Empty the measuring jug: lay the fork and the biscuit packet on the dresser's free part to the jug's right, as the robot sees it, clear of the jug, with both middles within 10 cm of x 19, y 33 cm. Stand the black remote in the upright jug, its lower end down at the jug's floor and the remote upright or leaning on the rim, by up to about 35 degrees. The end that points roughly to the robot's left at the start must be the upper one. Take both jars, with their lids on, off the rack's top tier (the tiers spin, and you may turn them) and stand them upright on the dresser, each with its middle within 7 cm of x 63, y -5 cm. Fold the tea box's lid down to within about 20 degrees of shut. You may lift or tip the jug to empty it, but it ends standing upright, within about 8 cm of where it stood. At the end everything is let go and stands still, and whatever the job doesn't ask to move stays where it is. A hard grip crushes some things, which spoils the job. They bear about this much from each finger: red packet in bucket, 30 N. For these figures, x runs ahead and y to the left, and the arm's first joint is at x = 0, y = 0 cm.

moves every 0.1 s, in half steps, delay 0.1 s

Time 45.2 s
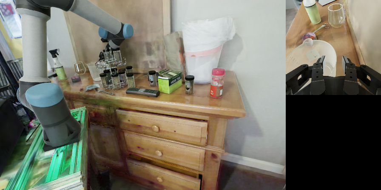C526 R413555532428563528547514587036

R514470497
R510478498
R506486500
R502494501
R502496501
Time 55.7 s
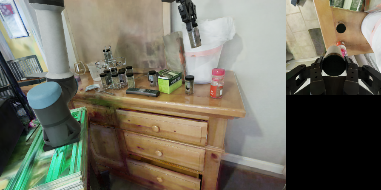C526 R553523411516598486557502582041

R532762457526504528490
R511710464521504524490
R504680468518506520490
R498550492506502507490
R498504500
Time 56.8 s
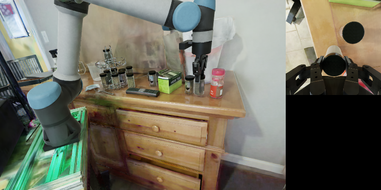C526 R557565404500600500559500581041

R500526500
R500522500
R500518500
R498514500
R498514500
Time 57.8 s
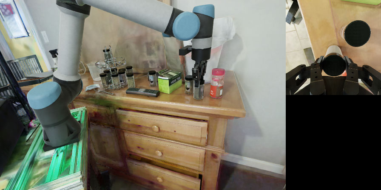C526 R557570404500600500559500581043

R500486500500500500511
R500478500500498500500
R502474500500494498500
R502470501500488498500
R502468501500482498500
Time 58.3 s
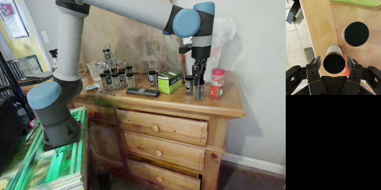C526 R557567404499600500557500582056

R502466500500474500500
R502466500500470500500
R502468500500468498500
R502468501500468498500
R502476501500478498500
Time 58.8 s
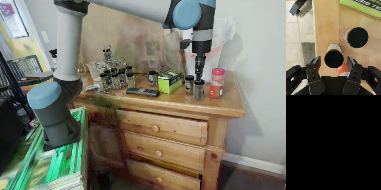C526 R557561404499600500537500593056

R502484501500490498500
R500492500
R500492500
R500494500
R500494500
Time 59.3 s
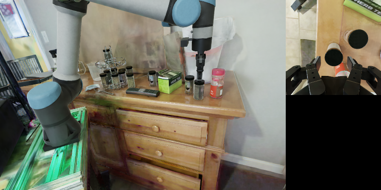C526 R557560404500600500533500594056

R500496500
hold
hold
hold
R497496511500496500500
R483484539500484500500
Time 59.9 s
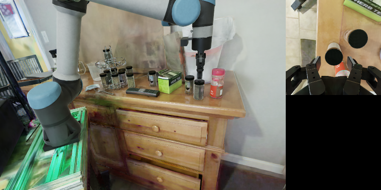C526 R557559404500600500533500594056

R463468582502466500500
R439452623501448498500
R412442655503434497500
R384432676503422497500
R356426688503412497500
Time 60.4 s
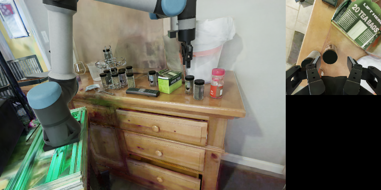C526 R542548431502600502492498600056

R331422688503404495500
R309422681503398495500
R292424665505396495500
R281430643505396497500
R276434617505398495500
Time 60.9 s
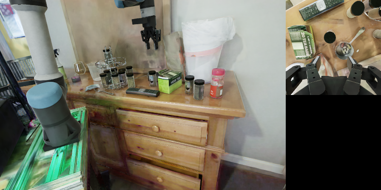C526 R499530471503600507423498564056

R284442590503404495500
R298450566503412495500
R322458546503424497500
R350468528503436497500
R386478515501454498500
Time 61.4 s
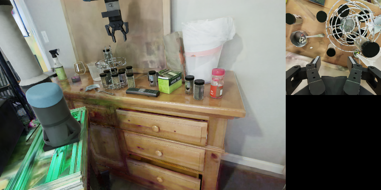C526 R456518486501599511400501502056

R429488506500470500500
R469496502500488500500
R492502500
hold
hold
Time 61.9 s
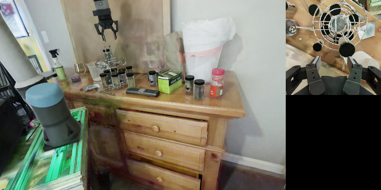C526 R447517487501599512401502490056

hold
R481510497492484500500
R448524491479456499500
R434528486475444498500
R459518492483464498500
R489504497496490499500
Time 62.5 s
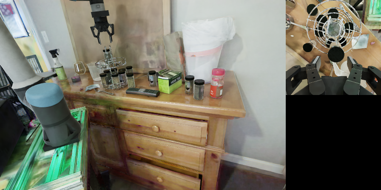C526 R438521485500600500407500464056

hold
hold
hold
hold
R502510501
R502518501
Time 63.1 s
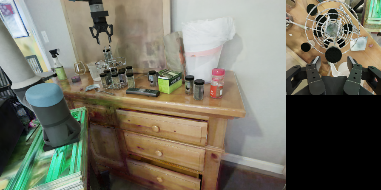C526 R438521485500600500406500465056

R502526500
R502528500
R502530500
R502530500
R501532498
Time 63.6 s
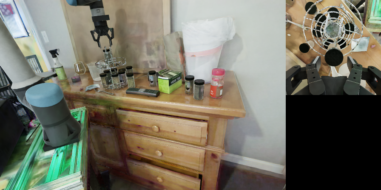C526 R438527485500600500406500465056

R501532498
R502532500
R502530500
R502526500
R501520498
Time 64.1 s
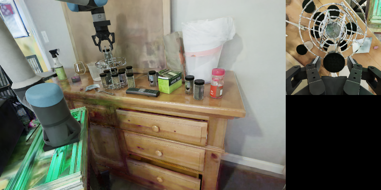C526 R438533485500600500406500465056

R502512500
R502506500
hold
hold
R500502500500500500460
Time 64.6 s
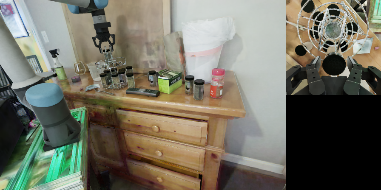C526 R439534485500600500406500465056

R500502500500500500460
R502492500500500500460
R504484501500500500460
R505474503500500500460
R505472503500500500460
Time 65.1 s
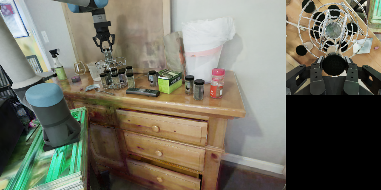C526 R439532485500600500406500465041

R505470503
R505470503
R505470503
R505470503
R508472506
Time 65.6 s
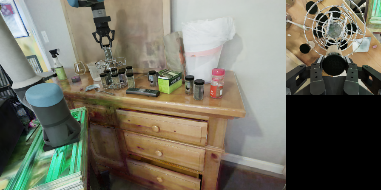C526 R440526485500600500406500465041

R511474512
R512482515
R512488514
R509494512
R509494510
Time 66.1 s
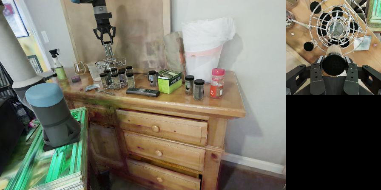C526 R442523488500600500406500465041

R507494511
R506494509
R506494509
R504494507
R504494507
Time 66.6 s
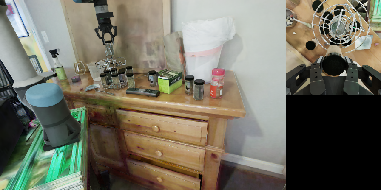C526 R444522490500600500406500465041

R504496507
R504496507
R503496505
R503496505
R503496505
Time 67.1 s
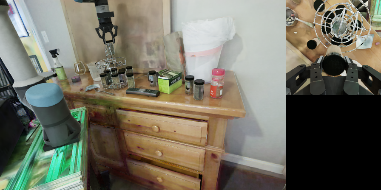C526 R444522491500600500406500465041

R503496505
R501494506
R503494505
R503494505
R503496505
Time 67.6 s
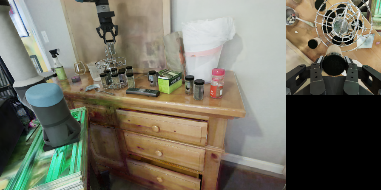C526 R445522492500600500406500465041

R501496506
R501496506
R501496504
hold
hold
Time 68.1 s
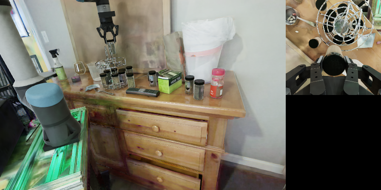C526 R446521493500600500406500465041

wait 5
R513500495500504500490
R549496481502518500490
R600490456503538497490
R649484427505558497490
R681478394505574495490
R698476363507584494490
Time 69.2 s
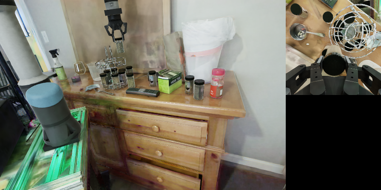C526 R465520484501600502401502490041

R699472335506590492490
R688472314508592492490
R664472303506590492490
R634474307506582492490
R604478325504572493490
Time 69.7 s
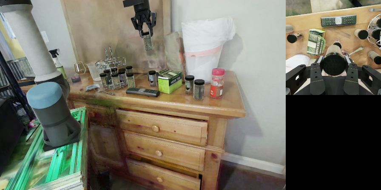C526 R506514445508600503417505556041

R573482359504556493490
R543488409503536495490
R516494459501514498490
R503498487
hold
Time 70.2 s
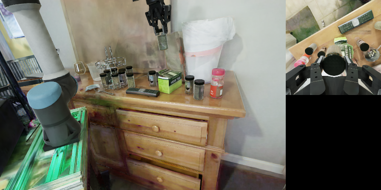C526 R519511422512599502440506579041

hold
hold
R518528491500506500490
R561602474500516506490
R605696450500526515490
R617760431499532521490
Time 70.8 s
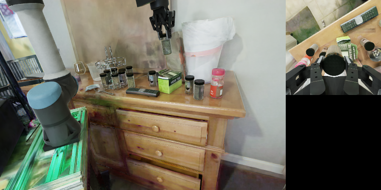C526 R526522419511599501444505583041

R572682449500522515490
R546662453499520513490
R524614465500514508490
R519596470500512506490
R504526491
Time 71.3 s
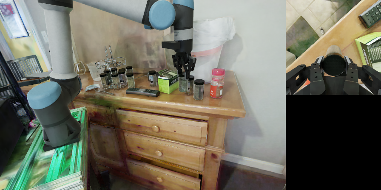C526 R541562408500600500459500591041

R500506498
R498504499
R498504499
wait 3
R500510500
R500518500
R500524500
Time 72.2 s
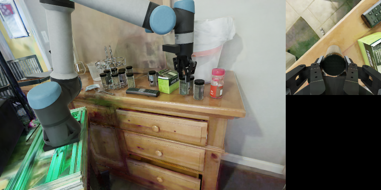C526 R541564407500600500460500591041

R500524500
R500520500
R500516500
R500514500
R500514500
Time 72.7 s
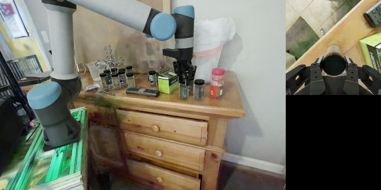C526 R541569407500600500460500591041

R500510500
R500504500
R500502500500500502514
R500500500500500502514
R500492500500500500514
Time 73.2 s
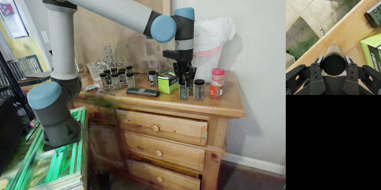C526 R541570407500600500460500591043

R500482500500500500511
R502474500
R502470500500502500500
R502468500500510498500
R500466500500518498500
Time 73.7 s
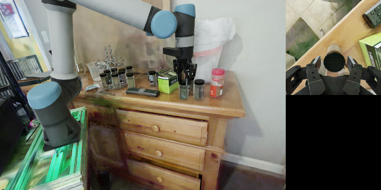C526 R540566407499600500461500592055

R502466501500528500500
R502464501500534500500
R502466501500536500500
R500466502500536498500
R500476502501522498500
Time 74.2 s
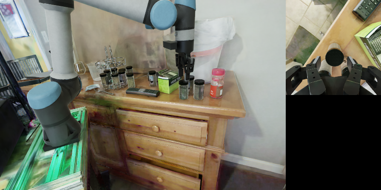C526 R541560407499600500486500599055

R500486502501510498500
R500494502
R500494502
R500494500
R500494500
R500496500
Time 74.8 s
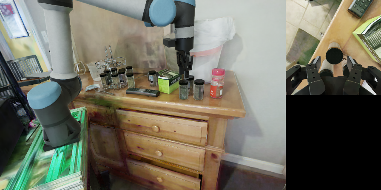C526 R541558407500600500490500599055

hold
hold
R485498508500504502500
R446498524505516503500
R394498544507532504500
R353502556510544506500
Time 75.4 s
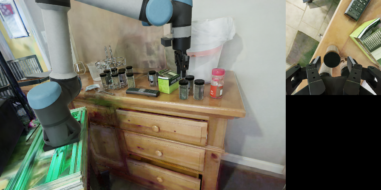C526 R532558411499600503499497600055

R339508558510546508500
R356514549510542508500
R399514534507528504500
R453508516502514501500
R487504505
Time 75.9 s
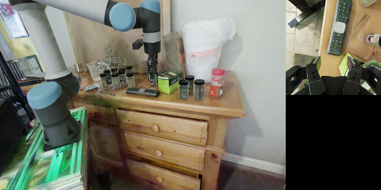C526 R506559420496599509526492596055

hold
hold
hold
R488508509500502502500
R457522534497508505500
R418540560496516507500
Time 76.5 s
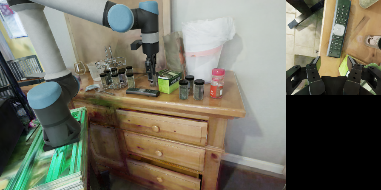C526 R503560422495599509528492596055

R385554575492522508500
R374556572492524508500
R384550556492522508500
R418534535495514505500
R462516514498506500500
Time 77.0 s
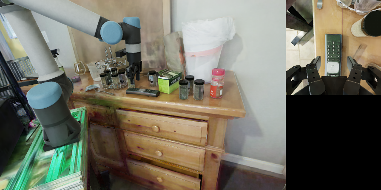C526 R478572436490599505544500590055

R490504502
hold
hold
hold
R498508500500500500510
R500516500500500500510
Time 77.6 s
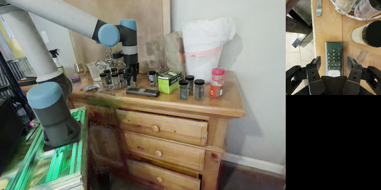C526 R477572437491599505544500590055

R500524500500500500509
R500526500
R498528500
R500526500
R500528500
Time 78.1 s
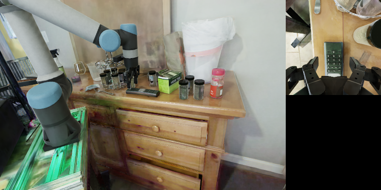C526 R477577437491599505544499590065

R500528500
R500528498
R500526498
R500520500
R500516500
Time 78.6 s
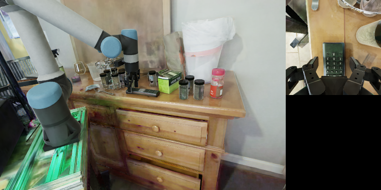C526 R477583437491599505544499590065

R500508500
R498506499
hold
hold
R502500500500500502460
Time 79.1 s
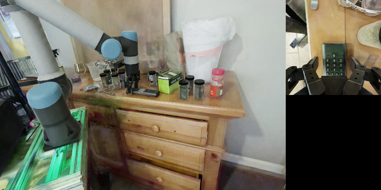C526 R477584437491599505544500590065

R502500500500500502460
R502500500500500500460
R500500500500500500460
R500488500500500500460
R500482500500500500460
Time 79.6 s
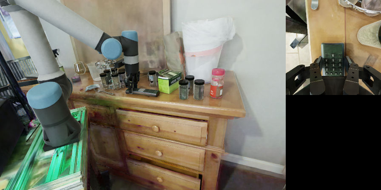C526 R477584437490599505544500590045

R500472500500500500460
R502474500
R502472501
R502470501
R502470501
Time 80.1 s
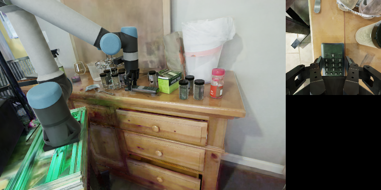C526 R476579436490599505544500590045

R504470501
R504480501
R502490501
hold
hold
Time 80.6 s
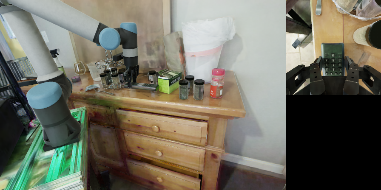C526 R477575437490599505544500590045

R502496500
R502496500
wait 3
R504490499
R514464498500504500490
R528428495502506500490
R537388491506510500490
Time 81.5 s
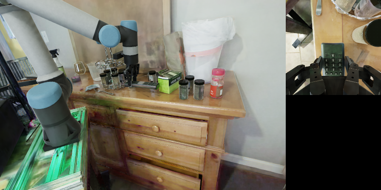C526 R478571436490599505545500589045

R537356484508512500490
R530330480508514500490
R514316476508514500490
R497310472508512500490
R478316471508512500490
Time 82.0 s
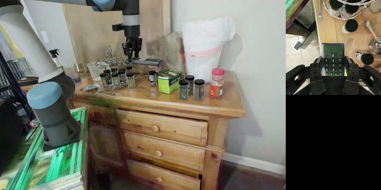C526 R484532432491599512554495584045

R466330474508512500490
R459356477508512500490
R463390483506508500490
R472432489504506499490
R488470495
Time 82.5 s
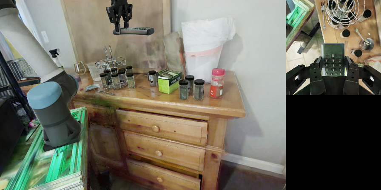C526 R476503427492598518560491580045

R498494499
hold
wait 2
R496504517503496503490
R483510564511486512490
R460516628524472523490
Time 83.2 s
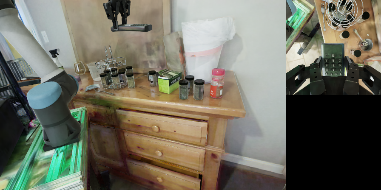C526 R474501430490597520559490580045

R429522690534460535490
R389522729541454545490
R348520752541450554490
R311514753538452560490
R369506659523468540490
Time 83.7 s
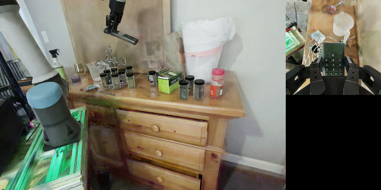C526 R448505480448577536534480592044

R353504645517472543490
R331504645514472546490
R272508680515468560490
R295508641509476549490
R333510598504482538490
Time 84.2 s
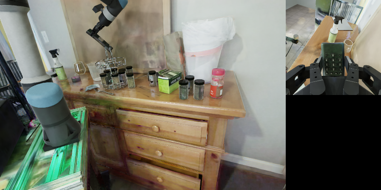C526 R412506511419550530522479595044

R391508559500488525490
R451504525499494511490
R487502507
hold
hold
